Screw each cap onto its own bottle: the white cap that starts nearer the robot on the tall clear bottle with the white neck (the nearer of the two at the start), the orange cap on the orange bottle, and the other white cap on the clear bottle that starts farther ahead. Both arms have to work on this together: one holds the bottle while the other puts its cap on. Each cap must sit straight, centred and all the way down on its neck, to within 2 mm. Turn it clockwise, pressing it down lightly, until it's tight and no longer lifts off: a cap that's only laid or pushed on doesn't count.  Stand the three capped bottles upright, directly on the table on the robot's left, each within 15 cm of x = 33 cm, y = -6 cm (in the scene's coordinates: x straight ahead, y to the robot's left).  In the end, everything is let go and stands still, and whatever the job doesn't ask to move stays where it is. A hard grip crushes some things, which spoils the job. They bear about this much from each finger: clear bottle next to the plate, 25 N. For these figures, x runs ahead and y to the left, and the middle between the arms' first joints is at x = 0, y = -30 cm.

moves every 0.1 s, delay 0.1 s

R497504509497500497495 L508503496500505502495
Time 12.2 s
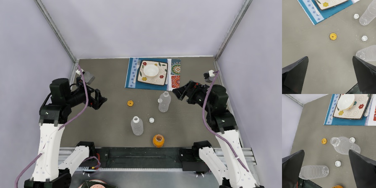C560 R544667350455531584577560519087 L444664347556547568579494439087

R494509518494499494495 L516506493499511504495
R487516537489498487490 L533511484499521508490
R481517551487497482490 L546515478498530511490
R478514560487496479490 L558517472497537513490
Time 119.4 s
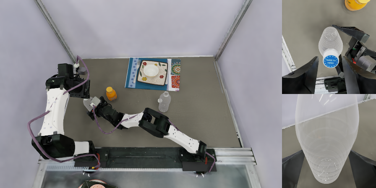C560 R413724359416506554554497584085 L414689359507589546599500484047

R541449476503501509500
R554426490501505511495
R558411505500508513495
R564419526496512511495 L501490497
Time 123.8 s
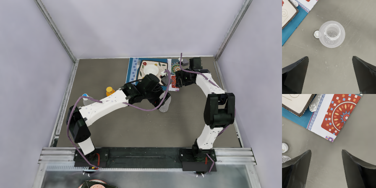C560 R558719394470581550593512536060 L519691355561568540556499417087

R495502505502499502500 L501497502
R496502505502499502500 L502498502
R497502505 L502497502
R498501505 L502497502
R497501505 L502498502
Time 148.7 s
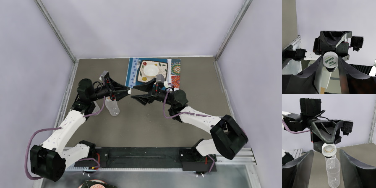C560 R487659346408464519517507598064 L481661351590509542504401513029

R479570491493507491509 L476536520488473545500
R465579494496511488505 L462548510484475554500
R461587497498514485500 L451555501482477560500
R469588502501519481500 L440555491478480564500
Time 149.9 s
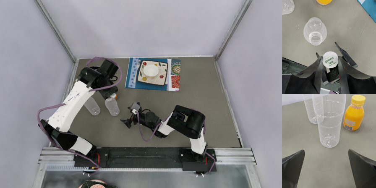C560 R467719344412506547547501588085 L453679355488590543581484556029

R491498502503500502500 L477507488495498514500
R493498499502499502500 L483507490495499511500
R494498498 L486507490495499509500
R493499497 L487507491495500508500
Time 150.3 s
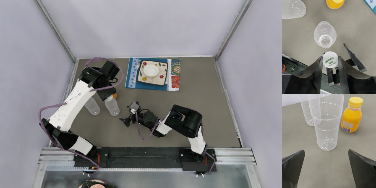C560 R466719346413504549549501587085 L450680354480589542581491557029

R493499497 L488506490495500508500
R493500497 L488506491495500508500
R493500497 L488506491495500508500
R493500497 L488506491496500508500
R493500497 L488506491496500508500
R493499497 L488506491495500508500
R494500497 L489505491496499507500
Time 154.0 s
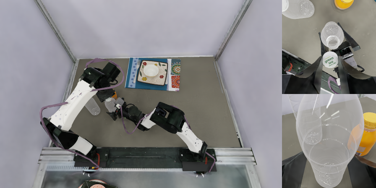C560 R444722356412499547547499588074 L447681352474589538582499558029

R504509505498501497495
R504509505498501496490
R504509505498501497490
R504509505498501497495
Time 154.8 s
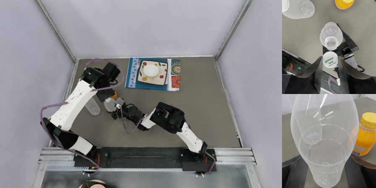C560 R444722356412499547547499588063 L447681352473589538582500558029

R502513502498500497505
R502512502498500497500
R503512501498501497500
R503512501498501497500
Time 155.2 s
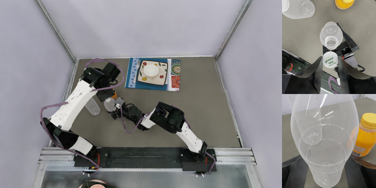C560 R443722356412499547547499588063 L447682352473589538582500558029

R503513501498501496500
R504512501498501497500
R504512501498501497500
R503512501498501497500
R503512501498501497500
R504512501498501497500
R504512501498501497500
R504512501498501497500
R504512500498501496500
R504512501498501497500
R503512501498501497500
R503512501498501497500
R504512501498501497500
R503512500498501497500
R503512501498501497500
R503512501498501497500
R503512500498500497500
R504512501498501496500
R504512501498501496500
R504512501498501496500
R503512500498501496500
R504512501498501496500
R502509500498500497500 L498502505
R501506500499500498500 L495504510
R501503501499500499500 L493507513
R500500501500500500500 L493510516
L496510515
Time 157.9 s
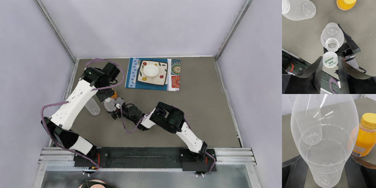C560 R443722356412499547547499588063 L445683353472589536582502558029

L500509513502501498500
L502506510503501497500
L503504508503501497500
L502501507502500497500
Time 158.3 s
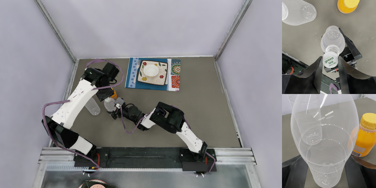C560 R443722356412499547547499588063 L444687355471589536582503558029

L502498505502500497500
L501498503
L501498503
L501498503
L501498503
L501498503
L501498503
L501498503
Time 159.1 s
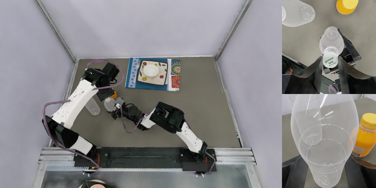C560 R443722357412499547547499588063 L444687356472589537581502558029

L502498502
L502498501
L503498500
L502498500
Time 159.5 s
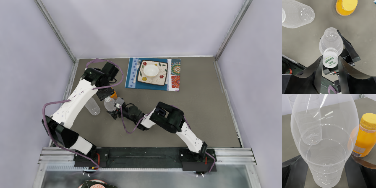C560 R443722357412499547547499588063 L444687356472588537581501558029

L502498500
L502498500
L502498500
L502498500
L502498500
L502498500
L501498500
L501498500
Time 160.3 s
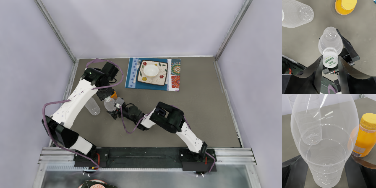C560 R443722357412499547547499588063 L445687356473589537582501558029

L500498500
L500498500
L500498500
L500498500
L500499500
L500502500
L500505500
L500508499
L500509499
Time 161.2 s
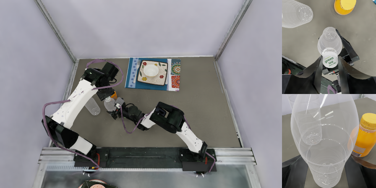C560 R443722357412499547547499588063 L445688356474589538582500558029

L501510500
L501507500
L501508499
L502508500499508501500
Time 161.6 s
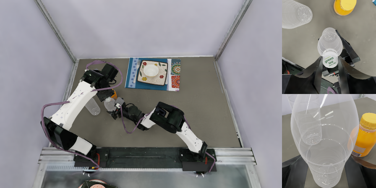C560 R443722357412499547547499588063 L445689356474588539582498558029

L502508500499516501500
L503508500498523502500
L503508500498527502500
L504509500497529502500
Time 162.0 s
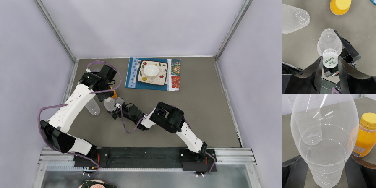C560 R443722357412499547547499588063 L445689357480588544588497547029

L504509500497529502500
L504509500497530502500
L504509500497530502500
L504509500497530502500
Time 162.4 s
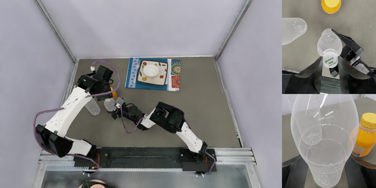C560 R443722357412499547547499588063 L445689357491587548597497523029

L504509499497531503500
L505509499497531503500
L505509499497531502500
L505509499497531502500
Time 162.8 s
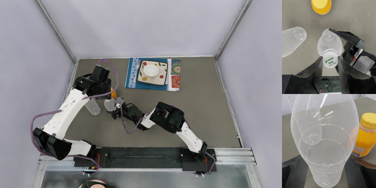C560 R443722357412499547547499588063 L446689357504587549600498496029

L505510499497531502500
L505510498498531502500
L505510498498531501500
L505510497498531501500
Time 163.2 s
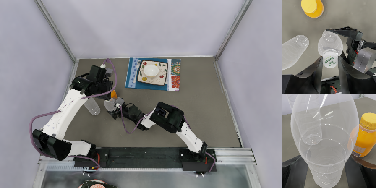C560 R443722357412499547547499588063 L447689357516587546595499469029

L505510497497531501500
L505510496497531502500
L504510496497531502500
L503511496497531502500
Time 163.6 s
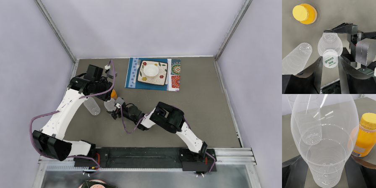C560 R443722357412499547547499588063 L448689357528587541584499445029

L503511496497531502500
L503511496496531503500
L503510496496531503500
L503509496496531502500
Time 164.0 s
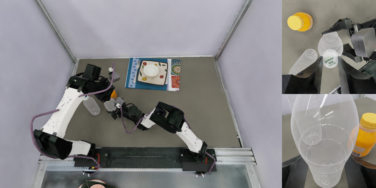C560 R443722357412499547547499588063 L448689356537587533566501425029

L502509495496531502500
L502508496497531501500
L502507496497531501500
L502507495497530501500
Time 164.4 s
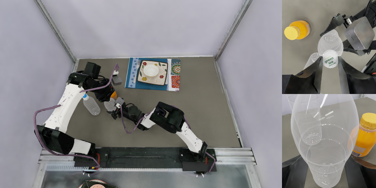C560 R443722357412499547547499588063 L449690356544587521542501409029

L502507495497530501500
L501507495497530501500
L501507495497531501500
L501507495497531501500
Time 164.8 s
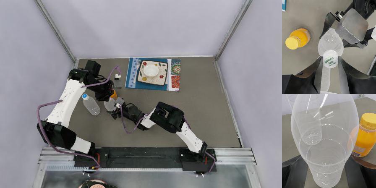C560 R443722357412499547547499588063 L449690355547588509517501401029

L501507495497531501500
L501507495497523501500
L501507496496515500500
L500507497496508500500
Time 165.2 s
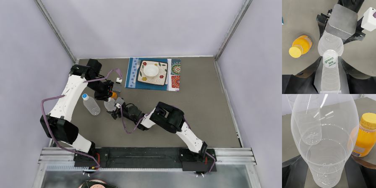C560 R443722357412499547547499588063 L449690354547588498492502400029

L500507497495504500500
L500500500500500500500
hold
hold
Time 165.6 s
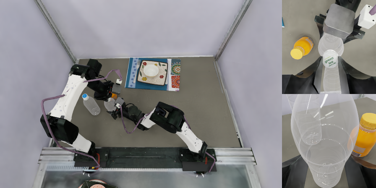C560 R443722357412499547547499588063 L449690354547588497488503401029

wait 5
L500501500500500500536
L500501500500500500536
L500500499500500500529
L501500497
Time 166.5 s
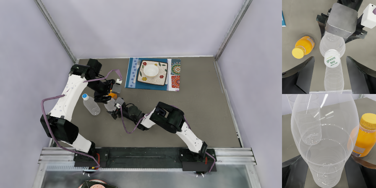C560 R443722357412499547547499588063 L449690355546589498488505401064

L501500496
L501500496
L501500495
L501500495496493499500
L501500496495485498500
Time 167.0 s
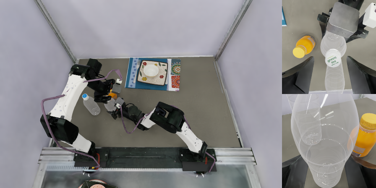C560 R443722357412499547547499588063 L449690355546589499488505401065

L501500497495467498500
L500499497495452497500
L500497499496440498500
L500495503497434497500
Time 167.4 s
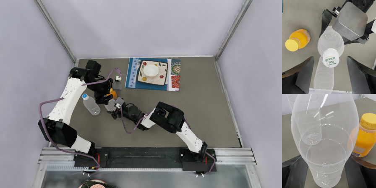C560 R443722357412499547547499588063 L447691355545589509517501402065

L502497506497432497494
L502500507498430497494
L500500508499429498488
L499499508501428498488
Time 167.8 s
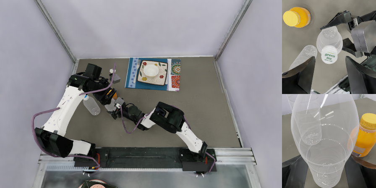C560 R443722357412499547547499588063 L447690354531590531571500430058

L497498508502436498492
L496499506502445498500
L496499505502463499500
L498500504502477499500
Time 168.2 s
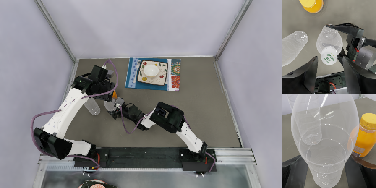C560 R443722357412499547547499588063 L447690355510590543598499478049

L500500503501488500500
L501500502501494501500
L502500501
L502500501
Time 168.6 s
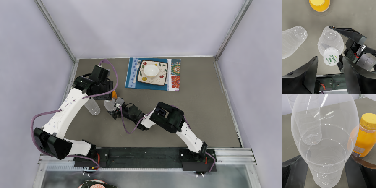C560 R443722357412499547547499588063 L446690356505589545600498493049

L502501501
L502501501
L502501501
L502501501
L502501501
L502501501
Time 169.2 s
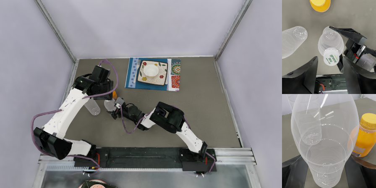C560 R443722357412499547547499588063 L446690356504589546600499494049

hold
hold
hold
hold
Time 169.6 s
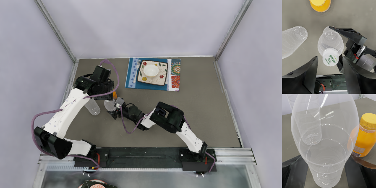C560 R443722357412499547547499588063 L446690356503589546600500493049

hold
hold
L501498500500500499494
L501500500500500499494
L501500500500500499488
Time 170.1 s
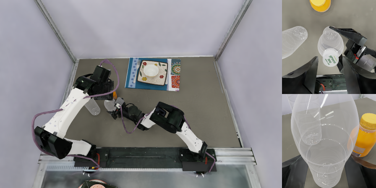C560 R443722357412499547547499588063 L446690356503589546600500494046

L501500500500500499488
L501500500500500499488
L501500500500501500488
L501500500500501500488
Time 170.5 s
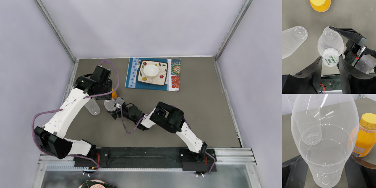C560 R443722357412499547547499588063 L446690356503589546600500494031

L500500500500501500488
L500500500500501500488
L500500500500501500494
L500500500500501500494
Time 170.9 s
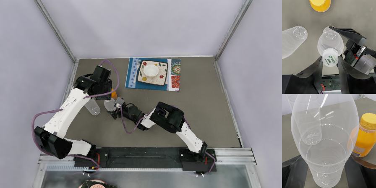C560 R443722357412499547547499588063 L446690356503589546600500494029

L501505500500509500494
L502506500500517500504
L502508499500524500500
L503508498499529500500
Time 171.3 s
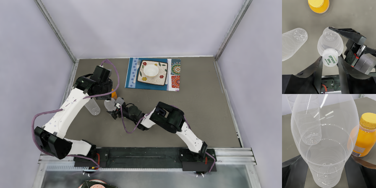C560 R443722357412499547547500588063 L447690356505589546599501487029

L503508498499531499500
L503508497498532500500
L503508497498533500500
L503508497498533500500
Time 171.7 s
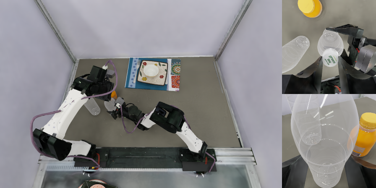C560 R443723357412499547547500588063 L447690356517588544593500463029

L503508496498534500500
L503507496498534500500
L503507496498534500500
L503507496497534500500
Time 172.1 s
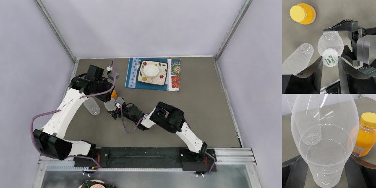C560 R443723357412499547547500588063 L448690356528588538579501439029

L503507495497534500500
L503507495497534500500
L503507494497535500500
L502507494497535500500
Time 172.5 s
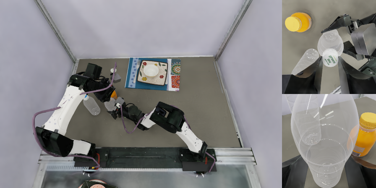C560 R443723357412499548548500588063 L448690356537588529561500420029

L500500500500500500500
L500500500500500500500
R499500498 L499500500500497500500
hold
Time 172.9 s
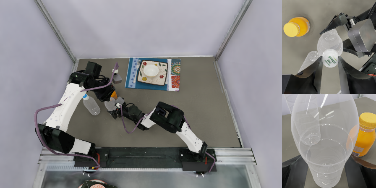C560 R444722357412499548548500588063 L448690356540588524553499415029

L498501501
L498498499
L497495498
L497493497
L496491495500500501500
L497488496
L497486496
L500500500
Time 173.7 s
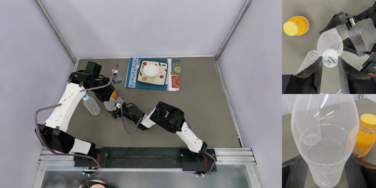C560 R443722357412498547547498588063 L448690356539589524553499415029

R501503501 L500500500
R501504501
R501503501
R501503500
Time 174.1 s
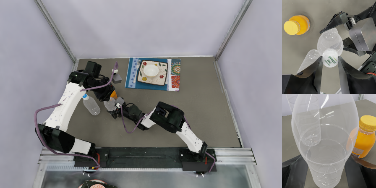C560 R443722357412498547547498588063 L448690356539589524553499415029

R500502501 L500501498500500499505
R500500501 L500503496
R500499501498501499524 L500502496500501499518
R500498501499501500524 L500501496500501499518
R499495501499501501519 L500500496500501499515
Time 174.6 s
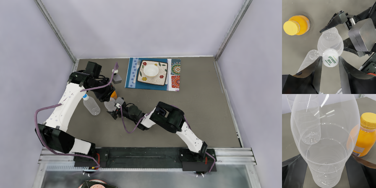C560 R444724357412501547547498588075 L448690356539589524553499415039

R499489502501501504500 L500500496
R499486502501501505500 L500500496
R498484502502501505500 L500500495
R498484502502501505500 L500500495
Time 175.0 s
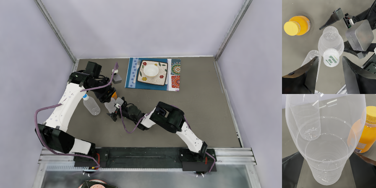C560 R444726357412504547547498588085 L448690356539589524553500415046

R508479497502501505500 L498492494
R518474492502501506500 L496484493
R536463482502501506500 L493469491499500499540
R547441477504501510500 L490456489500500499540
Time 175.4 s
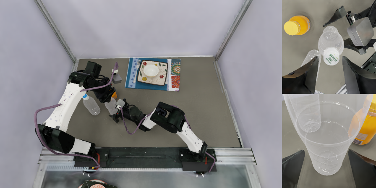C560 R448730354412510546546498589085 L448689356539589524553500415052

R542434479510499508500 L486463486503498500530
R533439484515497504500 L482479482505495501500
R517456492517496500500 L483496480504495501500
R510477494515495496500 L484499482505494501500
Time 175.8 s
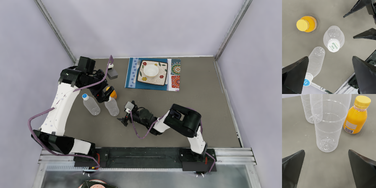C560 R462720347411510545545493589085 L445678355539586532555506417086

R504486498510496497500 L489498491504496500500
R501487499507498500500 L494500499502496500500
R499482501505499503500 L497502502
R498478502504500506500 L497503501
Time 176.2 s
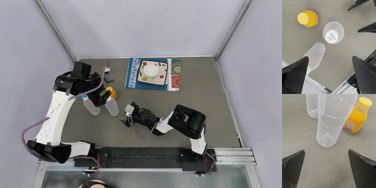C560 R464721345410514542540482590085 L443677352537585537557510419086

R498476502504500507500 L498503500
R497476502503500507500 L498504499
R497476502503500507500 L498504499
R497476502503500507500 L498503499
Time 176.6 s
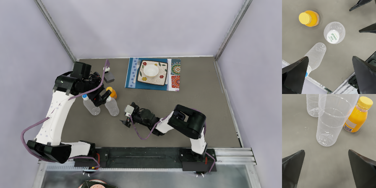C560 R465722345410515542539481590085 L442677352537585538558511419086

R497475502503500508500 L499503499
R497474502503500508500 L499503499
R497474502503501508500 L499503499
R497474502503501508500 L499503499
R497474503503501508500 L499503499
R498474503503501508500 L499503499
R498474503503501508500 L499502499
R497474503503501508500 L499501499
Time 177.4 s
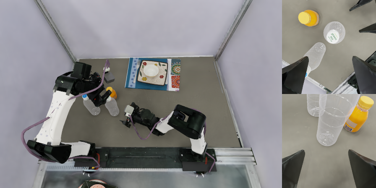C560 R465722345410515542539481590085 L442677352536585537558510419086

R497474503503501508500
R497474503503501508500
R497474503503501508500
R497474503503501508500
R498476503503501508500
R498480502502501507500
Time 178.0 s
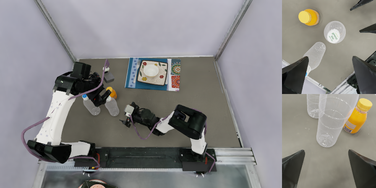C560 R464720345410514542539481590085 L442677352536585538559510420086

R498486502501501505500
R499492502501501503500
R499493502501501503500
R499493502500501503500
